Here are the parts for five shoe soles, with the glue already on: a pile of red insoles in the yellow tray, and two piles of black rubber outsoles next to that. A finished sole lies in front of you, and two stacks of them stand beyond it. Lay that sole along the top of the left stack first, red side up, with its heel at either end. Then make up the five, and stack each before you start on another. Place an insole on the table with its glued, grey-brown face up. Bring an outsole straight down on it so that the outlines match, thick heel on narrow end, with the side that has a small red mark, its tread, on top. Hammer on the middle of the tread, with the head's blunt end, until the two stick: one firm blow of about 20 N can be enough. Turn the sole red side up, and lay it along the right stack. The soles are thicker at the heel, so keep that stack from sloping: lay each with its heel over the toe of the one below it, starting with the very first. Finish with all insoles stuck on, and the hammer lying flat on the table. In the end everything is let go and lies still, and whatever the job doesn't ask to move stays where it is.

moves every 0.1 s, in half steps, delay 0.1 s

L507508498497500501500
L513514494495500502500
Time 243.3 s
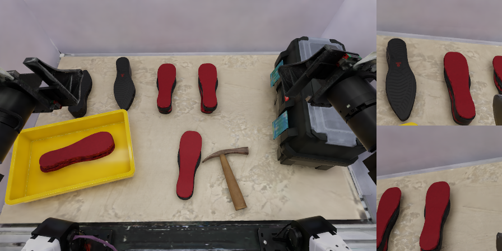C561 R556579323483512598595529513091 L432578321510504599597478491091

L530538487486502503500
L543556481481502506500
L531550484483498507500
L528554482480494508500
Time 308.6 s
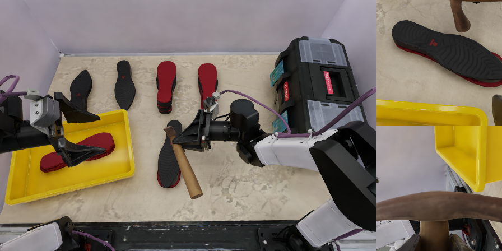C561 R488635308402518513518598501022 L444617306592524532533501406089

R490444481519484518490
R491448484520486516490
R493452489518488515490
R495460496516494510490
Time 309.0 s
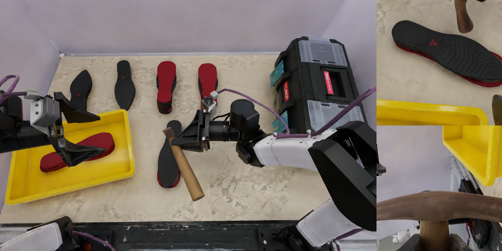C561 R487632305401513507513599505022 L444617306592524532533501406089

R497468503512498509490
R497476508509502505490
R497480509508502503490
R497486508
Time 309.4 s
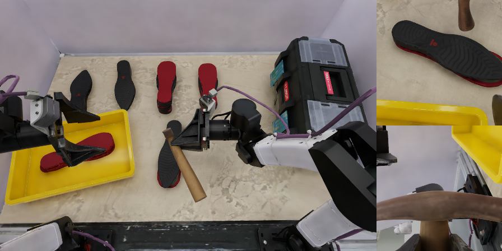C561 R487629305401509505510599509022 L444617306592524532533501406089

R500492506
R501504504
R501512503
R501514504
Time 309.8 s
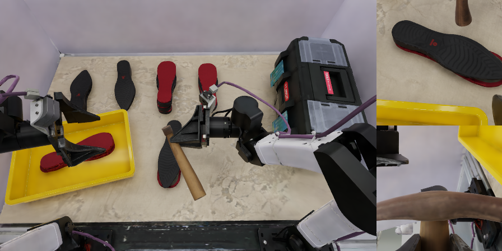C561 R487626305400508506508599512022 L444617306592524532533501406089

R501514504
R501512504
R501510504
R501508503
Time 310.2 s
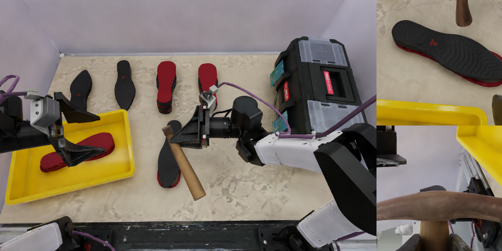C561 R487627305401509506510599510022 L444617306592524532533501406089

R499506502
R499504502
R500504500
hold
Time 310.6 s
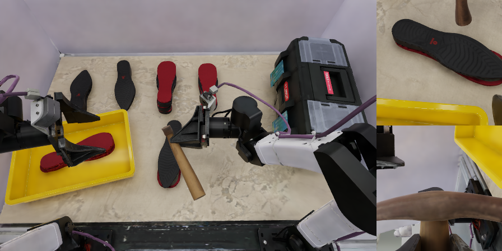C561 R487628306401510507510599510022 L444617306591525532533501406089

hold
R500534500499504497490
R502564501499508496490
R502592501500512494490
R504586495500510494490
R512582485501506496490
R520572480506502502490
